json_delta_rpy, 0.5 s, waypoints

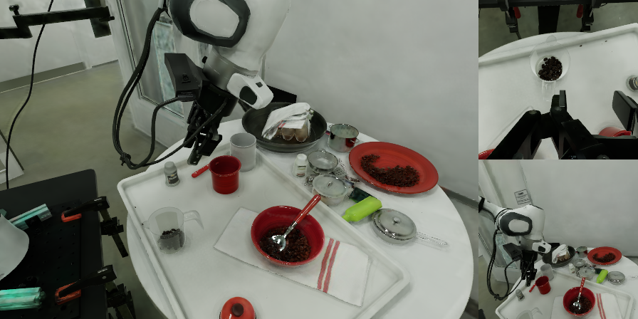R 416 -8 236, -43 13 -89, 12 99 9, 49. Camera 308 -486 587, 33 72 -61, 91 -42 0

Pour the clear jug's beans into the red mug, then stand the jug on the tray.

{"arm": {"position": {"x": 11.8, "y": -29.8, "z": -66.3}, "rotation": {"roll": -1.6, "pitch": 12.8, "yaw": -1.0}, "grip": 0.60}}
